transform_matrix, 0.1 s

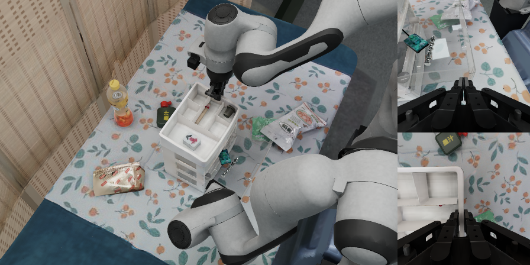R 509 -111 239, 0 0 -100, -13 -99 0, 8. L 363 135 103, -19 -66 -72, -97 25 2, 1. Camera 264 610 1327, 20 -46 -87, -92 -39 0
right matrix: 0.992 -0.129 -0.005 0.509 -0.129 -0.992 -0.003 -0.111 -0.004 0.004 -1.000 0.239; gripper: 0.008
left matrix: -0.167 -0.968 -0.190 0.363 -0.706 0.252 -0.662 0.135 0.689 0.024 -0.725 0.103; gripper: 0.001

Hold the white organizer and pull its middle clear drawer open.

right matrix: 0.992 -0.130 -0.005 0.510 -0.130 -0.992 -0.003 -0.111 -0.004 0.004 -1.000 0.239; gripper: 0.000
left matrix: -0.186 -0.966 -0.180 0.353 -0.686 0.259 -0.680 0.134 0.704 -0.003 -0.711 0.106; gripper: 0.000
